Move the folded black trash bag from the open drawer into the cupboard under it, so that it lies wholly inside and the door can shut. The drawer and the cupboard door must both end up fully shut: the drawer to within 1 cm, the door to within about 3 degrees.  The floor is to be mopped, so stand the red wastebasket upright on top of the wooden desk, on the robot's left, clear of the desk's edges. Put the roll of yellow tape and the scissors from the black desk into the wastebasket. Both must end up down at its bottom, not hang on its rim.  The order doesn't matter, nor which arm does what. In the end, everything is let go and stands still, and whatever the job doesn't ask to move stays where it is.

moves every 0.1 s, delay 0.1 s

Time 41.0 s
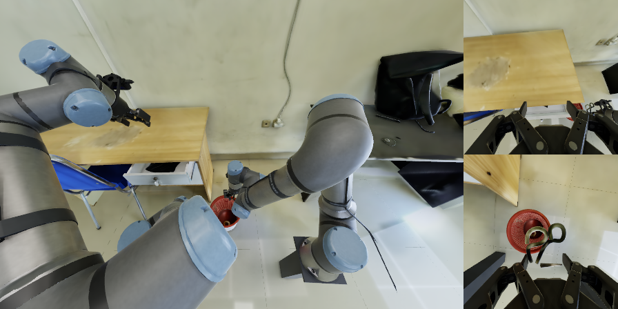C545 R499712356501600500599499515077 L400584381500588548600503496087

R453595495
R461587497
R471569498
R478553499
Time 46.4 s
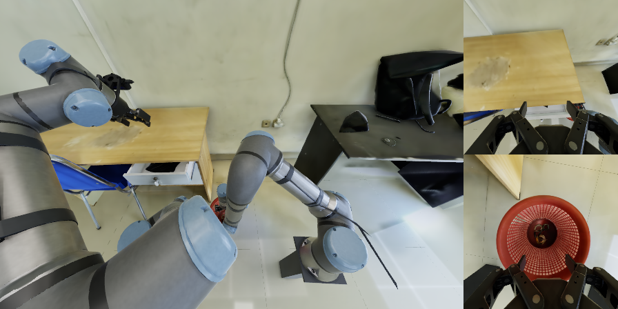C545 R484755355500600502598499517087 L400584381500588548600503496087

R541433518523467497460
R543443519526464497460
R545449520526463497460
R545452521527462497460
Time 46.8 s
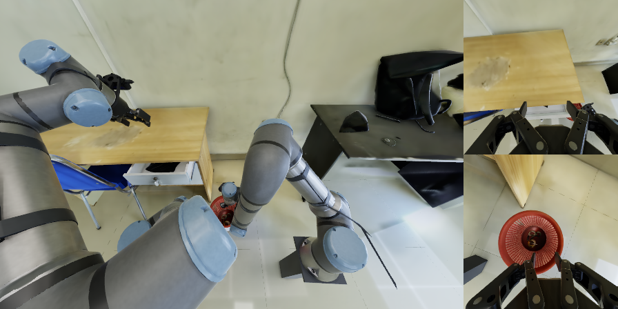C545 R494735359499598521590491544041 L400584381500588548600503496087

R545454521527462497465
R545454521527462497480
R545454521527462497492
R545454520527462497493
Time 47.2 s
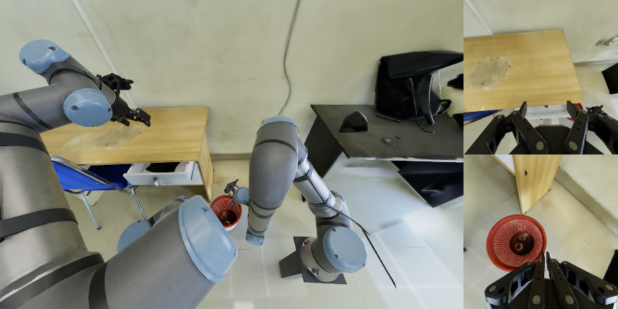C545 R504725364493592539574479564007 L400584381500588548600503496087

R546455520527463497500 L497510497
R546455520528463497500 L494519495499499500500
R546455520528463497500 L488539490498499499491
R546454519528463497500 L484555486497498499491
